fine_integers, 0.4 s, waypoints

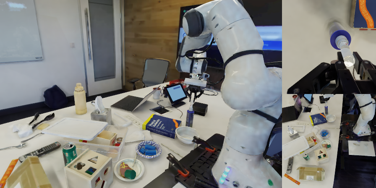R 451 -455 218, 3 -1 -100, 92 39 2, 22. Camera -100 555 651, 69 -64 -34, -67 -74 3
45121,-45495,21808,17196,25949,68,2241

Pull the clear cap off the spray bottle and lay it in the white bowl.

44205,-44610,23642,17365,26242,54,17
